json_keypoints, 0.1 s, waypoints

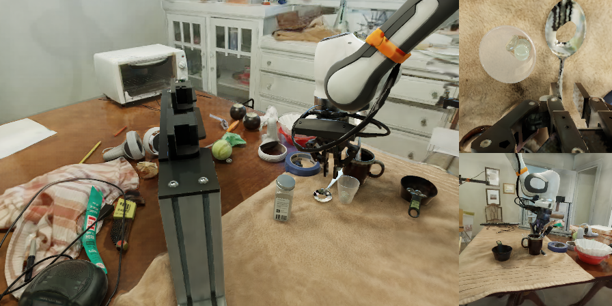R 494 -163 44, -15 1 -99, 99 -6 -15, 22. Camera 391 529 499, 45 -73 -52, -86 -52 -1
{"arm": {"points": [511.6, -164.9, 162.4, 473.2, -162.0, 46.9, 514.9, -164.6, 40.6]}}

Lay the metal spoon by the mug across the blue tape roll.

{"arm": {"points": [509.0, -163.7, 162.4, 471.2, -161.5, 46.5, 513.8, -163.5, 40.6]}}
